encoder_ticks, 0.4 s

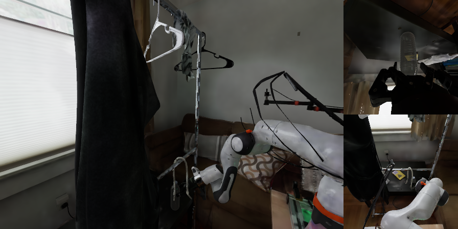R joints -35 91 6 -72 -71 220 18, 669 -124 129, 73 31 -61, -39 92 1, 78. Camera 219 591 840, 57 -80 -19, -82 -58 1
1653,3084,2115,1227,1235,4554,2248,78

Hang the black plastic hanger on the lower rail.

1649,2874,2064,835,1471,4594,2119,70
